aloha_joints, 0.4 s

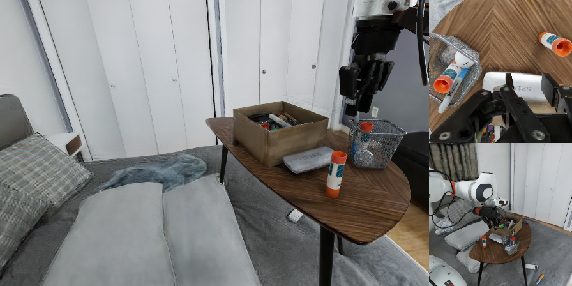R joints 1 -35 4 -141 2 110 -5, 383 42 182, 2 1 -100, -19 98 1, 39. Camera 34 463 335, 87 -25 -42, -31 -95 -6
[0.022, -0.603, 0.073, -2.469, 0.042, 1.924, -0.085, 0.44]

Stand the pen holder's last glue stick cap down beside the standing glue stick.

[-0.074, -0.480, 0.005, -2.362, -0.006, 1.915, -0.045, 0.44]
